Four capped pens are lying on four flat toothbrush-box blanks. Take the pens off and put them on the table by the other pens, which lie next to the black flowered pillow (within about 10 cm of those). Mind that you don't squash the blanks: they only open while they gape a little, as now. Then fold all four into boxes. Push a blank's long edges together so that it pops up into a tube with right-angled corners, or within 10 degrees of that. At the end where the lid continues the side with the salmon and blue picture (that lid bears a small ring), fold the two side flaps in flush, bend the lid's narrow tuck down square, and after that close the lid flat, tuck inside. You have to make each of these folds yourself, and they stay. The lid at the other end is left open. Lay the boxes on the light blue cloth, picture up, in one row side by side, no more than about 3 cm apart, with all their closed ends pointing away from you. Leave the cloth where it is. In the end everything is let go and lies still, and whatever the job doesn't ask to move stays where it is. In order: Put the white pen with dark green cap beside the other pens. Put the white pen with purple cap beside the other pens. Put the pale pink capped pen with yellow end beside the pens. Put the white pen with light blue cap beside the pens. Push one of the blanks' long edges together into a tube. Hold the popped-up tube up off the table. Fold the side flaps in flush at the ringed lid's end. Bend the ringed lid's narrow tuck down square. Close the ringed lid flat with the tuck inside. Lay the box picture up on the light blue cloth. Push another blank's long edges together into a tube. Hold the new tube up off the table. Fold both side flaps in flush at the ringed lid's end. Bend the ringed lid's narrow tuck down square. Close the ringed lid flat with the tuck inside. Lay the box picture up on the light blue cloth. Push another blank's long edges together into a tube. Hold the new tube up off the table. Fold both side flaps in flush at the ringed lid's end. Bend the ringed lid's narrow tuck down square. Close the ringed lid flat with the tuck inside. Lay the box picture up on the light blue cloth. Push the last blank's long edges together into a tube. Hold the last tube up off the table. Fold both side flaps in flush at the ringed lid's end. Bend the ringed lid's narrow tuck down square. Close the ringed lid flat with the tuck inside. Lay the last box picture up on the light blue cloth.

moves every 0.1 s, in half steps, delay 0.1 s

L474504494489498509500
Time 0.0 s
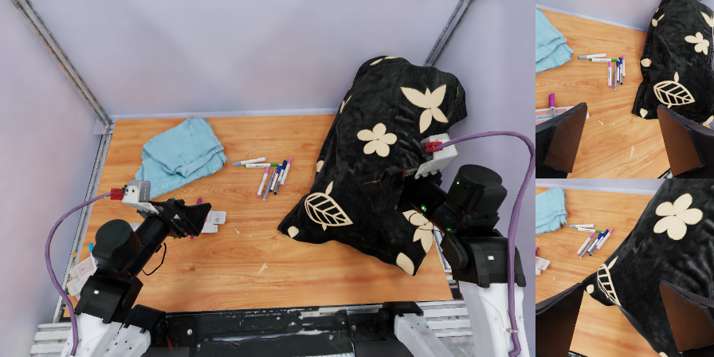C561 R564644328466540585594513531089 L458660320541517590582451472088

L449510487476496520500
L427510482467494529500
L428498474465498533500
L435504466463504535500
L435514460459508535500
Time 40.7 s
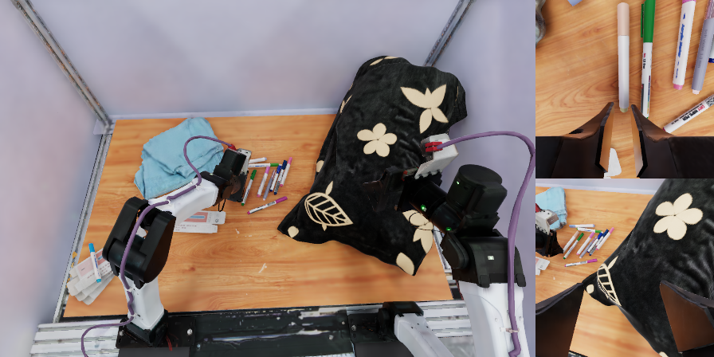C561 R564644328466540585594513531088 L475721355513585551596502473023

L389386458506468497500
L353400439502460498500
L327436416496456502527
L322464406490456503527
L322482402490456503519
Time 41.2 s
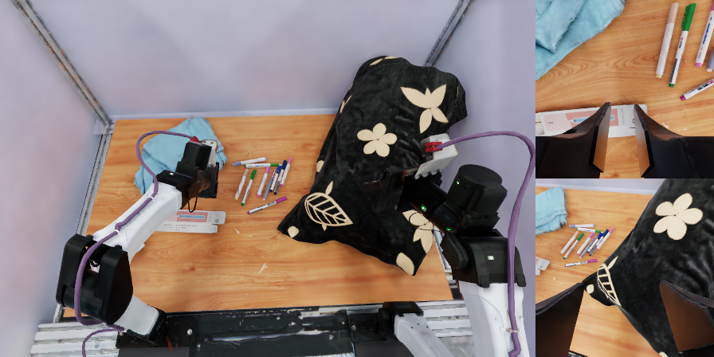C561 R564644328466540585594513531088 L454701348505582557600499492039

L326488400490458503500
L330492401490462501500
L336494403490466501500
L340504404490468499500
L344512402490472499500
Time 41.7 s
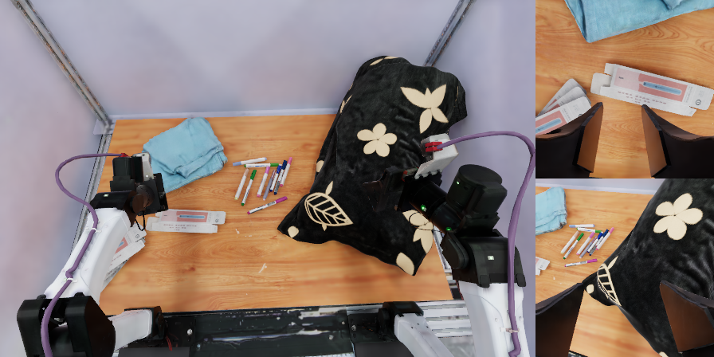C561 R564644328466540585594513531088 L417697332486584553597500525049

L348518402490474497500
L352520407492476497500
L369526418494480497500
L386532428494484495500
L412542448494490495500
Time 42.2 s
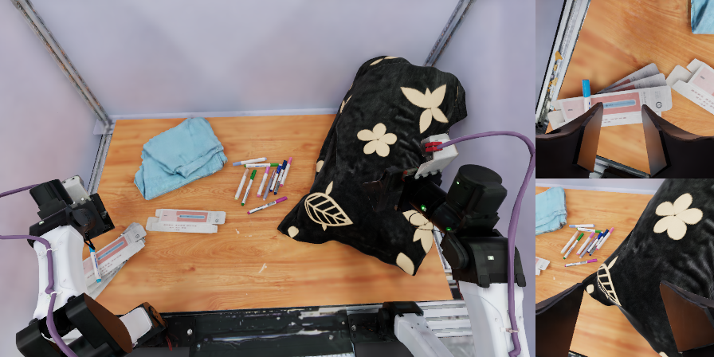C561 R564644328466540585594513531088 L384698314473586544586501551049

L427542463496492496500
L449534483
L462530495506500503500
L480520504506502503500
L492516505506502503500
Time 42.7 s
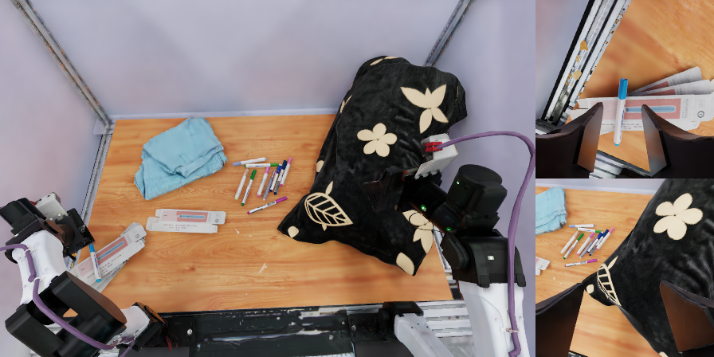C561 R564644328466540585594513531088 L372705307472588538582501558049

L498512504
L498510502
L500510502
L500508502
L500508500
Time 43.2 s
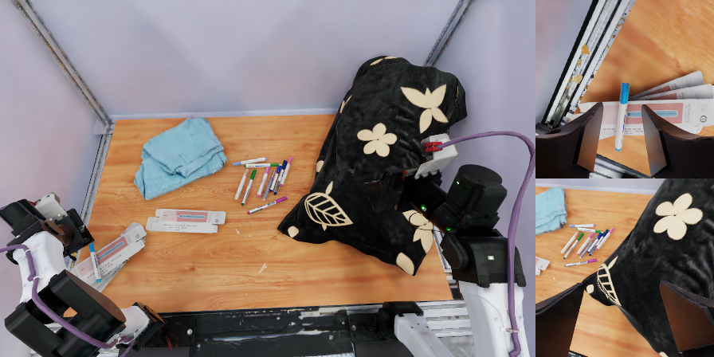C561 R564644328466540585594513531088 L372706307472588539582501558049

L500506500
hold
hold
hold
hold
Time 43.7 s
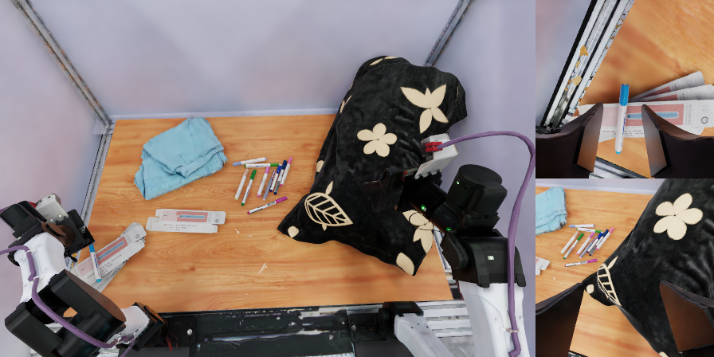C561 R564644328466540585594513531088 L371707308472587540582500557049

hold
L507502487498502500500
L512504475
L519504466498504500500
L519496464502506502500
L521490468504508502494
L523490468502508502494
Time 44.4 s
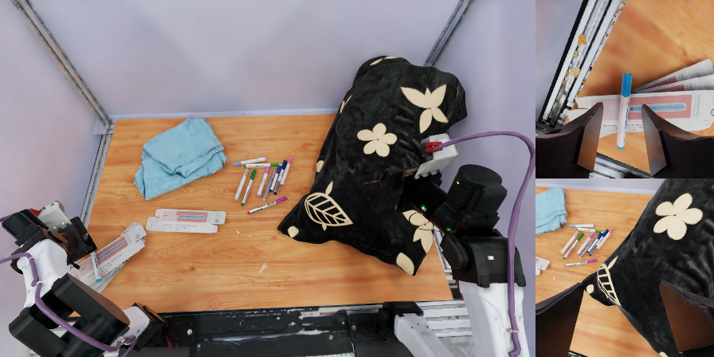C561 R564644328466540585594513531088 L374709303473588539583500556049

L525496466500508500493
L529498462500508500500
L530500460500508498495
L532500461500508498500
L531500463498510498495
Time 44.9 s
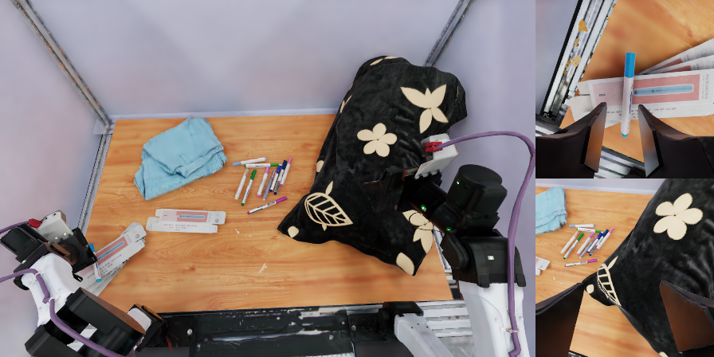C561 R564644328466540585594513531088 L376709296473587542584501554040

L534502461498510496500
L533504465498510496500
L531506467498508496500
L528514476498508496500
L523520486498506496500
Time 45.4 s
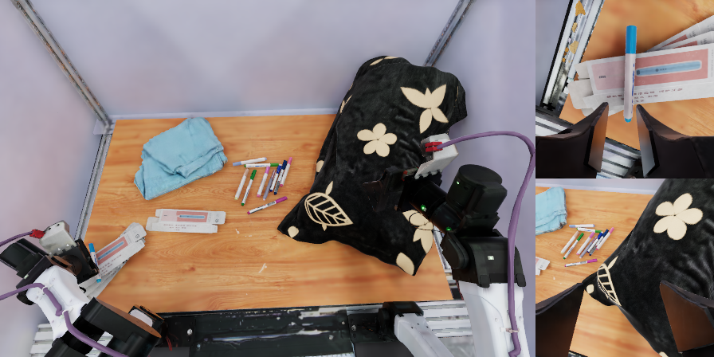C561 R564644328466540585594513531088 L380710290474587542586501551036

L519524492498504496500
L510522497
L504516502
L500514504
L500510504504502502489
